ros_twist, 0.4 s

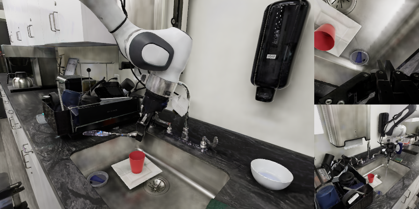R 526 -71 136, -19 26 -95, -86 -50 3, 8. Camera 206 -458 399, 69 67 -28, 71 -71 4

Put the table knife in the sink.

twist: {linear: {x: 0.004, y: -0.037, z: -0.114}, angular: {x: 0.11, y: 0.05, z: 0.06}}
gripper: {position: 0.000}
